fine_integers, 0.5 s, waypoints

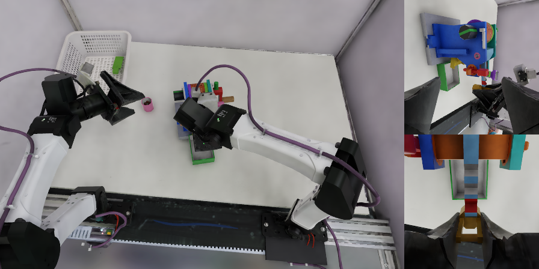R 205 -9 143, 48 11 -87, 22 -97 -1, 26. L 276 204 233, 72 -58 -39, 6 -50 87, 84. Camera -122 -14 829, 46 2 -89, 7 -100 1
20546,-932,14288,-29610,-3321,-7758,2589,27566,20436,23300,19852,5458,7967,8383

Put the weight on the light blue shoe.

21212,-814,14109,-29649,-3371,-7753,0,27556,20422,23283,19851,5450,7953,8532
